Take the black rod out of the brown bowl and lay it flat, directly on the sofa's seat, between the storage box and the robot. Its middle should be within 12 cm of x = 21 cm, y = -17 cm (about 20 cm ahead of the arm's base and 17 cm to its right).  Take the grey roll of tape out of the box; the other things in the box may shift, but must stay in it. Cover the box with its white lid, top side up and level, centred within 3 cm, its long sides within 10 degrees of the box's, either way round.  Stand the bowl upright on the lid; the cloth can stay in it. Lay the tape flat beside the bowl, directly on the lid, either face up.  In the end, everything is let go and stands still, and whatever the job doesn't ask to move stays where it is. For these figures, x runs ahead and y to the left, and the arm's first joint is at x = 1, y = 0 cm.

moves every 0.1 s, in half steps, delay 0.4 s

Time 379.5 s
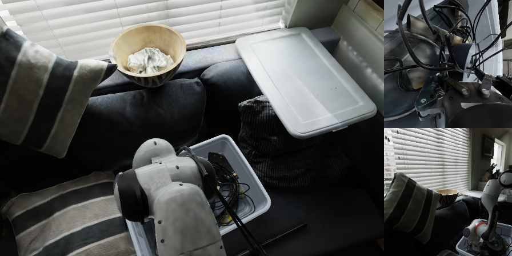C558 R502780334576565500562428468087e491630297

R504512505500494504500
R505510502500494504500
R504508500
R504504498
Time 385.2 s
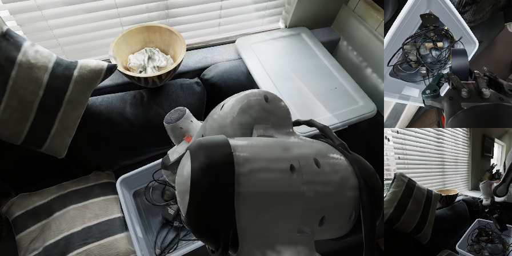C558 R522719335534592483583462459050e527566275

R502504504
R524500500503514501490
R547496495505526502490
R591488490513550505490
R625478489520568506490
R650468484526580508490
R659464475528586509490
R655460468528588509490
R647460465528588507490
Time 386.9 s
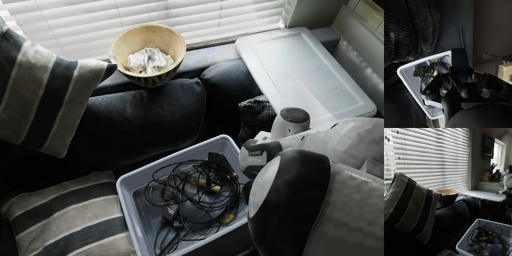C558 R576711328506599486508486401050e545561261

R646564486515594499490
R646584486513594498490
R649602486510594497490
R651614486507594497490
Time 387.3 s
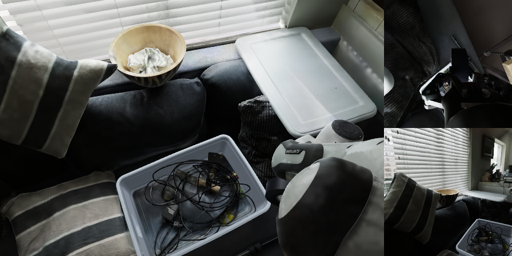C558 R597710322501600494465495406050e552562257

R647620487505590497490
R645624488505588496490
R624630494505570496490e571632541
R604634499505556496490
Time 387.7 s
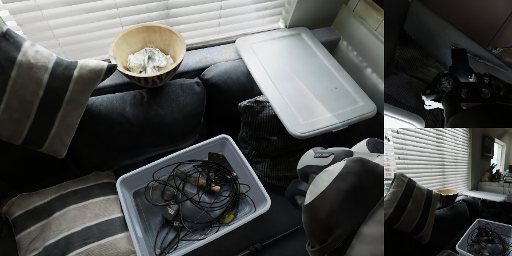C558 R617719317500600498427499432050e561570260

R575638508505536496490
R555640513503522496490
R539624512503514496490
R531608509503510496490
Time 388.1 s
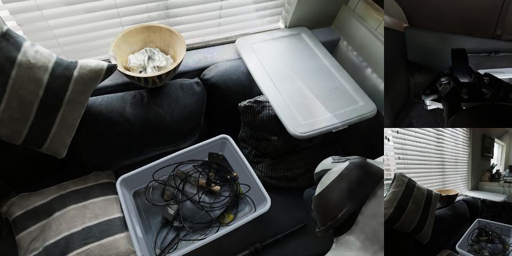C558 R634735314500600499407500464050e570585266

R528574507503508496490
R525544506503508496490
R522522505505508496490
R521510501503508496490
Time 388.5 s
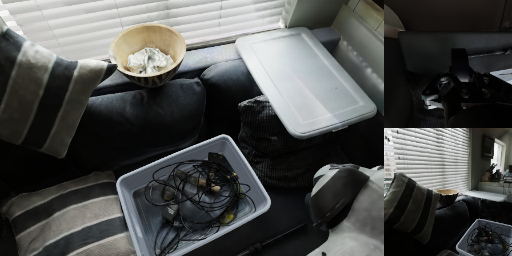C558 R639754314500600499404499473050e576602270

R515508499503508496490
R513510496503508496490
R511512495502506499538
R508512494502504499538
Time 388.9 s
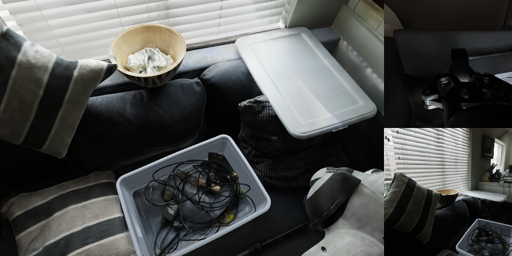C558 R641758315500600499404500473050e578607271

R506508495502502499538
R502506495500500500530
R494510496500500500522
R490510498499500503513
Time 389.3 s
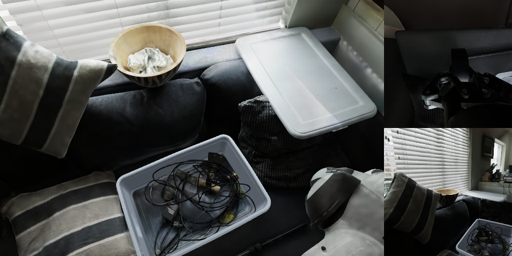C558 R642759316501600500403501476057e578608271

R490510498499498503505
R491508500
R496504500
hold
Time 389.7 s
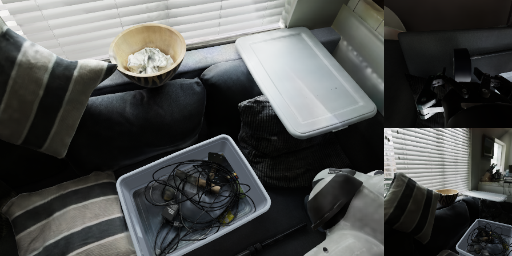C558 R644758315502600501403502477085e578608270

hold
hold
hold
hold
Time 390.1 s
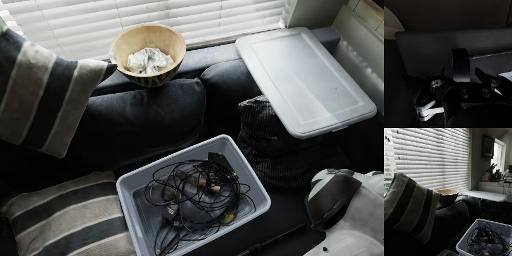C558 R642760315501600500403501477088e578609270

hold
hold
hold
hold
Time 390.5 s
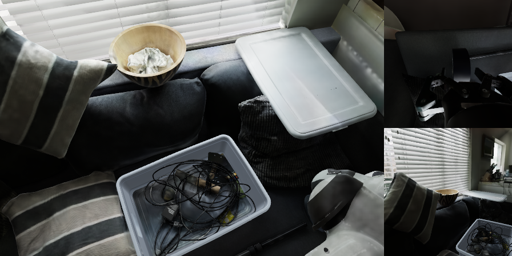C558 R643760315501600500403501476088e579609270

R497468499
R497438499
R491398509505512511500
R482364518508522521500
R465362532517542541500
R452372543524558555500
R444390555530568563500
R449408564532572567500
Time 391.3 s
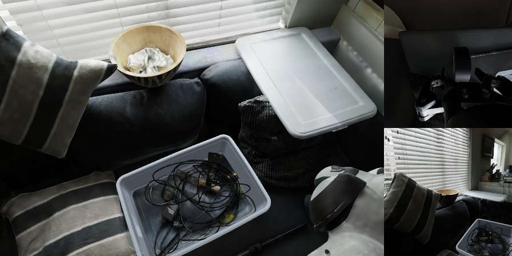C558 R644754317500600501403500478087e579606268

R450422575535572568500
R451430583537572569500
R451436592541572567500
R453442596543572566500
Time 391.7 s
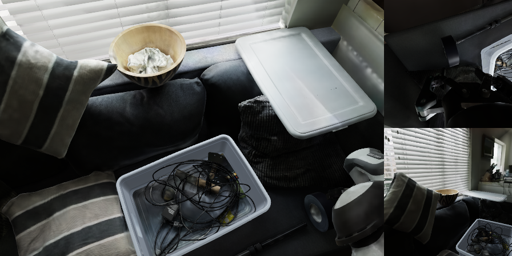C558 R638734325474595519404472506087e582596259

R455448597546570564500
R454450593546570564500
R451454588547572562500
R453456582547572557500
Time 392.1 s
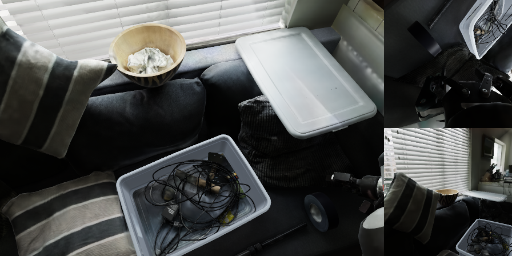C558 R632722338457575550425440528087e586597250

R456462574547574553500
R455468568548574550500
R455472564547574546494
R455478559545574547494e526582439
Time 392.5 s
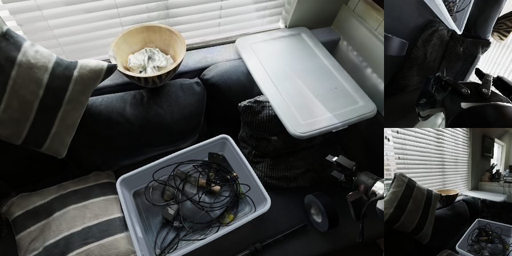C558 R628712353462544581460413528087e591601240

R458490547536560538494e519576456
R459502535525546530500
R463510520514526520500
R467512509504514513500
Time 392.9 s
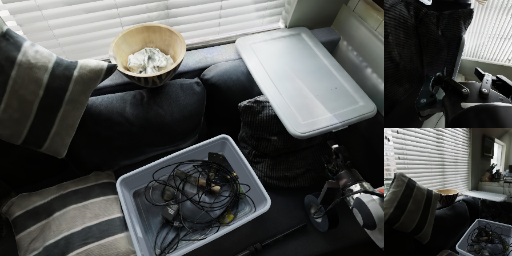C558 R626704363486515598487402513084e595608232

R469516499499504507500
R468516498495500504500
R466516499495500504500
R462518500494498505500
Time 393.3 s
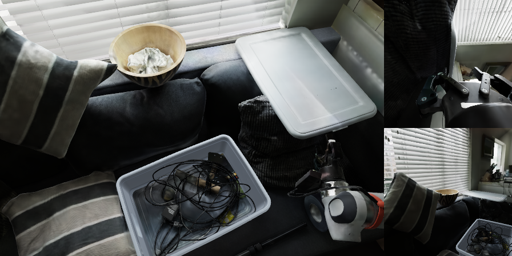C558 R624701369508499600503400498081e597617227

R462518500495498503500
R471516500495498503500
R484512499
R496508500
